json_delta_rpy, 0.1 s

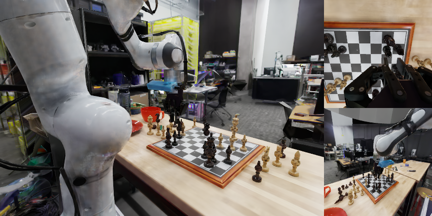R 414 122 136, 1 0 -100, 0 100 0, 23. Camera -113 -379 365, 65 72 -23, 74 -67 -1

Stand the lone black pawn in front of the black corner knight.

{"arm": {"position": {"x": -0.2, "y": 0.2, "z": 15.2}, "grip": 0.56}}
